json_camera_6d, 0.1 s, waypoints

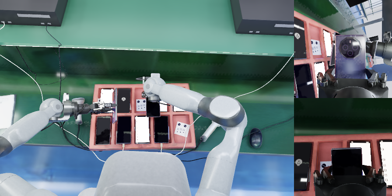R 32 -11 1362, -3 11 99, 100 -1 3, 78. L -162 45 1201, 92 -4 38, 36 -29 -89, 78. Camera 1314, 1 -47 -88
{"right": {"position": [0.032, -0.011, 1.362], "rotation": [-0.014, -0.994, 0.110, 1.000, -0.012, 0.027], "gripper": 0.078}, "left": {"position": [-0.162, 0.045, 1.201], "rotation": [-0.145, -0.958, 0.249, 0.358, -0.285, -0.889], "gripper": 0.078}}

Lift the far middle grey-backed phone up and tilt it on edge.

{"right": {"position": [0.012, -0.020, 1.362], "rotation": [-0.018, -0.995, 0.100, 0.999, -0.015, 0.029], "gripper": 0.037}, "left": {"position": [-0.176, 0.044, 1.193], "rotation": [-0.159, -0.952, 0.261, 0.269, -0.296, -0.917], "gripper": 0.037}}
